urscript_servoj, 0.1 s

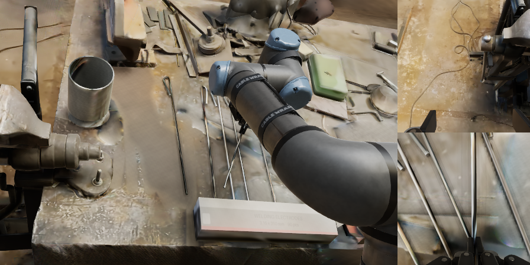R joints -92 -128 -74 -68 90 26, 721 -470 46, 0 0 -100, -47 -88 0, 6. L joints -43 -52 -111 -85 70 42, 368 376 381, 48 2 -87, 2 -100 -2, 88. Camera -4 5 881, 62 -30 -73, -19 -96 23
servoj([-1.6092, -2.2420, -1.2847, -1.1930, 1.5707, 0.4511]) # right
rq_move(238) # right
servoj([-0.7552, -0.9102, -1.9352, -1.4917, 1.2278, 0.7348]) # left
rq_move(0) # left

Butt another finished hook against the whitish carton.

servoj([-1.6295, -2.2367, -1.2941, -1.1886, 1.5688, 0.1882]) # right
rq_move(255) # right
